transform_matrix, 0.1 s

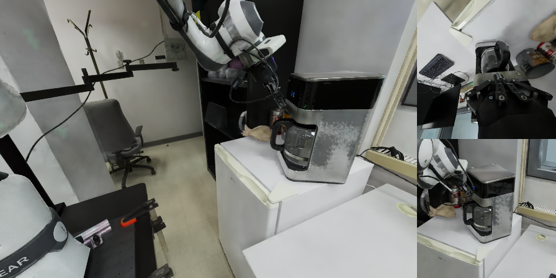R 696 119 274, 47 -22 -85, 56 82 10, 0. Camera 249 -297 416, 33 84 -42, 92 -40 -7
matrix: -0.683 0.557 0.472 0.696 0.522 0.824 -0.218 0.119 -0.511 0.098 -0.854 0.274; gripper: 0.000

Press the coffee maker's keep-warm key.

matrix: -0.691 0.549 0.470 0.704 0.513 0.831 -0.216 0.115 -0.509 0.092 -0.856 0.273
